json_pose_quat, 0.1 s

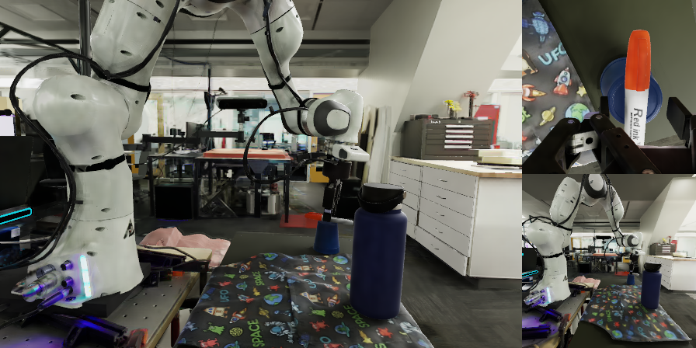R 482 303 101, -11 4 -99, 32 95 0, 58. Camera 343 -540 318, -7 99 -12, 100 7 2
{"arm": {"position": [0.482, 0.303, 0.101], "rotation": [0.057, -0.163, -0.985, -0.012], "gripper": 0.058}}

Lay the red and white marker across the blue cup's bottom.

{"arm": {"position": [0.480, 0.303, 0.159], "rotation": [0.060, -0.158, -0.986, -0.011], "gripper": 0.088}}
